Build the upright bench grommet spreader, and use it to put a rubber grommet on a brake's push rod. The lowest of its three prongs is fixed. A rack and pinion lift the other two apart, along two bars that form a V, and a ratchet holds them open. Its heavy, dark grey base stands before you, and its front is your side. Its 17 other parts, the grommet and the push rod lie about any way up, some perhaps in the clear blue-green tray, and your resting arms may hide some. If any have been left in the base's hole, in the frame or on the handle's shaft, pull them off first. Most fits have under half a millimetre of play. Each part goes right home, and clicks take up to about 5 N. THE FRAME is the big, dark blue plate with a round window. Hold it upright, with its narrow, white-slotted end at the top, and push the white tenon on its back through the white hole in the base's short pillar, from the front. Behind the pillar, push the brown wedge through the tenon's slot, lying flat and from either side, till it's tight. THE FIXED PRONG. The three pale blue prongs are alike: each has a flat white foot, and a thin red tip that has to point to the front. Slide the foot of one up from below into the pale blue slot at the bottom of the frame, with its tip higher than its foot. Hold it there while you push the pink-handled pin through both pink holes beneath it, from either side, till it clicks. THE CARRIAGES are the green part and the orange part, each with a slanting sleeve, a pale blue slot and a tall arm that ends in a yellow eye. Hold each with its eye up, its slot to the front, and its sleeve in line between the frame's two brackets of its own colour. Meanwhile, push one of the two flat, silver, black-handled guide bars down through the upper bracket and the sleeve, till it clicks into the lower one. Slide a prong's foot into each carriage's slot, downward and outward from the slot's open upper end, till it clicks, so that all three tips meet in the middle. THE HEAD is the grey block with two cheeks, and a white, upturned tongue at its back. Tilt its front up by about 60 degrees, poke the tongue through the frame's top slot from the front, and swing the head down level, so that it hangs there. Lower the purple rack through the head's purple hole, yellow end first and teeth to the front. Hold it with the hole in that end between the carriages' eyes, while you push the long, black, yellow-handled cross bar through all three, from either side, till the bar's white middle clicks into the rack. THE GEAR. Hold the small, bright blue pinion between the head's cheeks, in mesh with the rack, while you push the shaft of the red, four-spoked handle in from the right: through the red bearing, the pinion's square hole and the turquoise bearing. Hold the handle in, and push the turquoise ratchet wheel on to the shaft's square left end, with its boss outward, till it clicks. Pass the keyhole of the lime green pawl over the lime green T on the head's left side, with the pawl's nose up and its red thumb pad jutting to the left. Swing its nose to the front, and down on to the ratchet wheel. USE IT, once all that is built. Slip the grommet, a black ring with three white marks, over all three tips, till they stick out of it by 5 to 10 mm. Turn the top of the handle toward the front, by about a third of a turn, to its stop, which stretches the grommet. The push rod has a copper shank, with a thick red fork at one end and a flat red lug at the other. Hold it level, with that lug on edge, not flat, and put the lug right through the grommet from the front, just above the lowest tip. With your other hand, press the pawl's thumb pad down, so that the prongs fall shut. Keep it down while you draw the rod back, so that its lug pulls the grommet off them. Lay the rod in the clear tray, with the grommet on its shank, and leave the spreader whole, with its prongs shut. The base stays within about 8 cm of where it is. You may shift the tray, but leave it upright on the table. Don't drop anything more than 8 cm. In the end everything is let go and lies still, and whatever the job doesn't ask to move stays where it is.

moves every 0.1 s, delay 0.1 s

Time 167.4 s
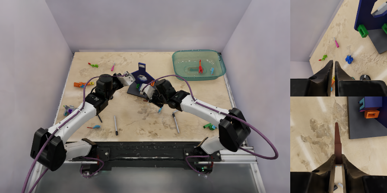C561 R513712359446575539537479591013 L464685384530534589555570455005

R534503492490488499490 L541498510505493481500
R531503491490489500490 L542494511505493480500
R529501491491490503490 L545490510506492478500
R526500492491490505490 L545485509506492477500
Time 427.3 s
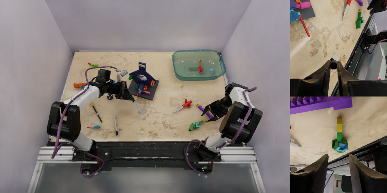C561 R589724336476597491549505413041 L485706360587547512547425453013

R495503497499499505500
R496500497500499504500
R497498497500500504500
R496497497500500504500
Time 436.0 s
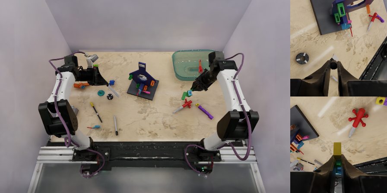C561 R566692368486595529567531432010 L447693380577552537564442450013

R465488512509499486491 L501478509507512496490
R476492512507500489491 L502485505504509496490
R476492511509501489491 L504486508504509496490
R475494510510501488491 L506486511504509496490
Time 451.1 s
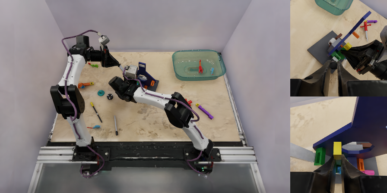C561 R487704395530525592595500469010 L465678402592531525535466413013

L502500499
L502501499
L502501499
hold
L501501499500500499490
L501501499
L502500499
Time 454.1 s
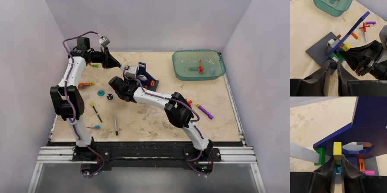C561 R487704395530525592595500469010 L466679401592529525535465413013

hold
hold
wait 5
L501502500
L501502500
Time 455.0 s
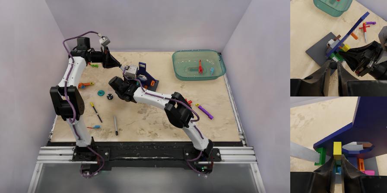C561 R487704395530525592595500469010 L466679401592529525535465413013

L502503500
L502504500
L502504500
L502505500
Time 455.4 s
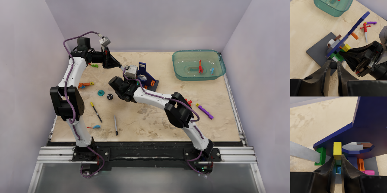C561 R487704395530525592595500469010 L467679401592529526535466413013

L503504499
L502504499
L502502500
hold
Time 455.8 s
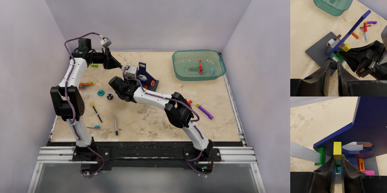C561 R487704395530525592595500469010 L467681401592529526535466413013

hold
hold
L501502499
L502504499
L503506499
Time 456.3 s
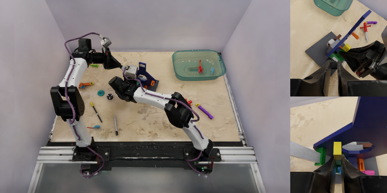C561 R487704395530525592595500469010 L467681401592529526535465413013

L503506499
L503506499
L503505499
L503505499
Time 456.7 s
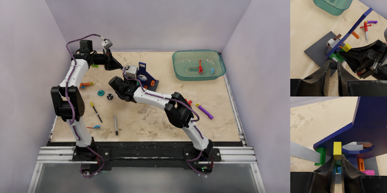C561 R487704395530525592595500469010 L468683401592529526535466413013

L504507499
L504508499
L505508499
L504507500
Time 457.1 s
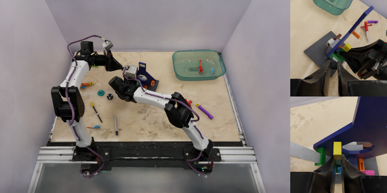C561 R487704395530525592595500469010 L469684400592529526535466413013

L504507499
L504507499
L504507499
L503507499
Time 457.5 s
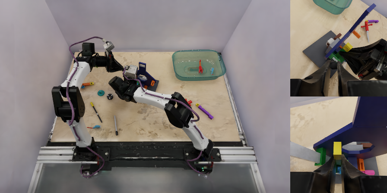C561 R487704395530525592595500469010 L470686400592529526535466413013

L504507499
L504508499
L504507499
L503506500
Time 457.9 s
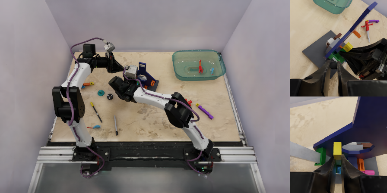C561 R487704395530525592595500469010 L471688400592529526535466413013

L503505500
L503505500
L503505499
L502504499
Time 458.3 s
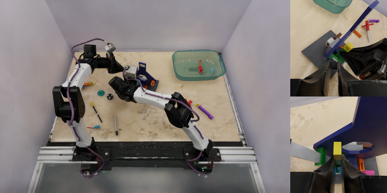C561 R487704395530525592595500469010 L472689400592529526535466413013

L501503500
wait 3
L502503499
L503504499
L503506499
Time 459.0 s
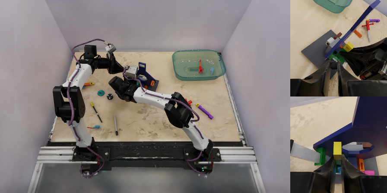C561 R487704395530525592595500469010 L472690399592529526535466413013

L504506499
L502504499
L501502500
hold
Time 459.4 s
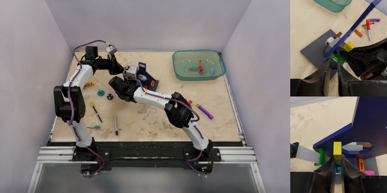C561 R488704395530525592595500469010 L473691399592529526535466413013

hold
L501502500
L502504499
L503506499
L504507499
L503507499
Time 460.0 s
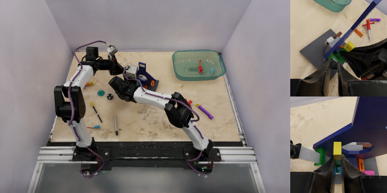C561 R488704395530525592595500469010 L474692399592529526535466413013

L503506499
L503506499
L503506499
L503507499
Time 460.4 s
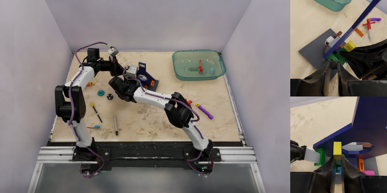C561 R488704395530525592595500469010 L475694399592529526535466413013

L504507499
L504507499
L503507499
L503506499
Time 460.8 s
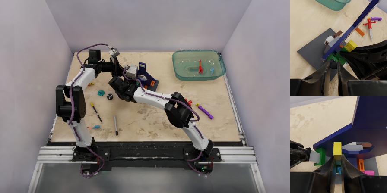C561 R488704395530525592595500469010 L476696398592529526535466413013

L504507499
L503506499
L503505499
L502504500
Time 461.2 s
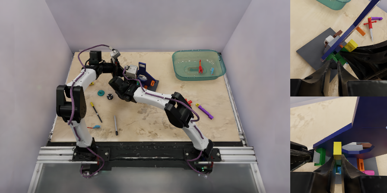C561 R488704395530525592595500469010 L476698398592529526535466413013

L502504500
L502504499
L502505499
L502504499
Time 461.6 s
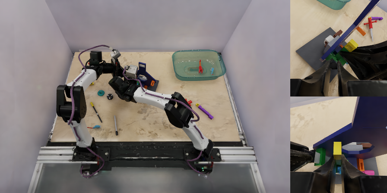C561 R488704395530525592595500469010 L477698398592529526535466413013

L501503500
L501503500
L501503500
L501503500
L501502500
L501502500
L501502500
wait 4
L502504500
L503506499
L504508499
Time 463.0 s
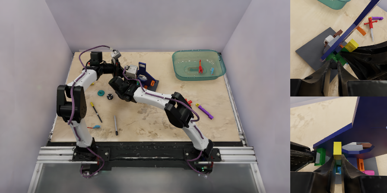C561 R488704395530525592595500469010 L477699398592529526536466413013

L505509499
L505510499499501501490
L506511499
L506512498
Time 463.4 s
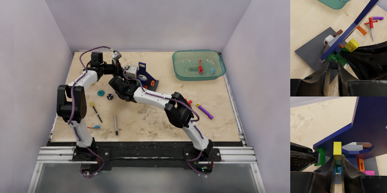C561 R488704395530525592595500469010 L478700398592529526536466413013

L507513498
L507513499
L506512500
L506510500
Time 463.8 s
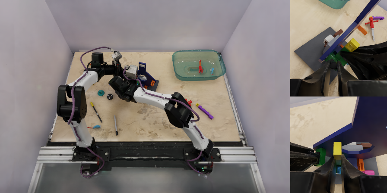C561 R488704395530525592595500469010 L478700398592529527536466413013

L506510500
L506509499
L506509498
L505510497
L504511497
L503511498
L502511499
L503511500
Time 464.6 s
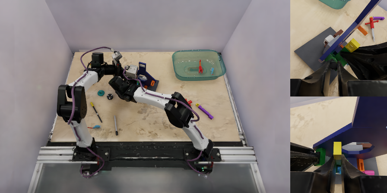C561 R488704395530525592595500469010 L478701398592529527536466413013

L503511501
L503510500
L503510499
L503510499
L503510499
L503510499
L503510499
L503510499
L503510499
L503510499
L503510499
L503510499
L503510499
L503510499
L503510499
L503510499
L502508499
L501506499
L500504500499500501490
L499502500
L499502500
L499502500
L500503500
L499502500
L500502500500500500514
L499502500500500500510
L499502500500500500509
L497501501
L497501501
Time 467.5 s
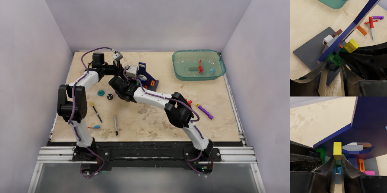C561 R488704396530525592595500469010 L479701397592529526535466413023

L497501501
R501500500500500500514 L492499500
R501500500500500500510 L487498498
R499499494500500500508 L482496497
R497498488 L479494495
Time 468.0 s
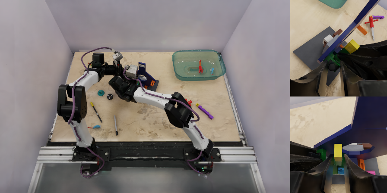C561 R487703396530525592595501469020 L479701397592529526535466413022

R497497484 L482493496
R495496481 L486491498
R495494481 L491489499
R497493485 L494488499503500499500
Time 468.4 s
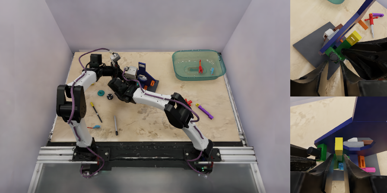C561 R486704393529526592595501469019 L475703396592531525536464414022

R500494487 L494487500503500499500
R500494487 L494487501504500499500
R500493486 L494487501504499499500
R499493485 L495487502504499499500
